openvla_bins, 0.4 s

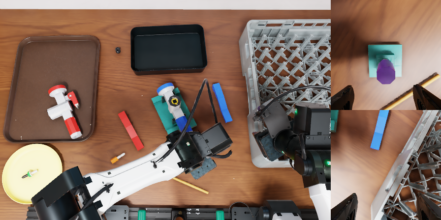R 266 55 738, -15 -19 97, 86 -50 4, 56. L 96 136 796, 24 20 95, 52 80 -30, 55. Camera 898, 0 -34 -94

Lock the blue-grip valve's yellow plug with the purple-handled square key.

128 128 128 128 128 128 158 131 131 143 128 128 128 158
